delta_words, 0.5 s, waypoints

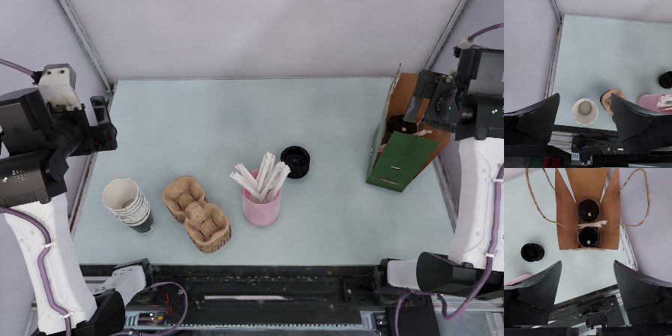R 372 589 464, 22 68 70, 95 2 -32, 83. L -340 551 413, -8 52 85, 100 0 9, 83. Camera 957, -2 86 50, 100 3 0

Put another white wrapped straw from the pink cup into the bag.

R down 5 near 6 tipnear 1 tipright 1 open 1 L right 0 tipaway 0 open 1
